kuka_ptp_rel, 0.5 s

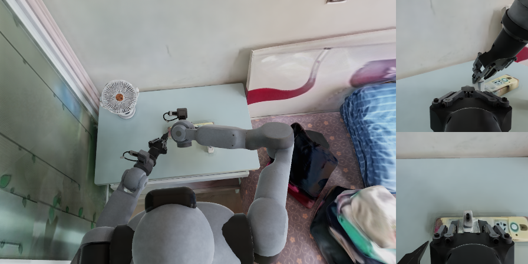R joints 11 68 -66 91 126 -9 65, 575 -12 66, 53 -1 -85, 1 -100 1, 42. L joints 67 -64 -8 -107 -20 19 1, 528 63 96, 82 -47 -32, -50 -87 0, 0. Camera -45 -48 1268, 43 -2 -90, -9 -100 -2

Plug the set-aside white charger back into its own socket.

R: PTP_REL {A1 0.61, A2 -9.23, A3 1.66, A4 14.93, A5 0.86, A6 1.90, A7 5.78}
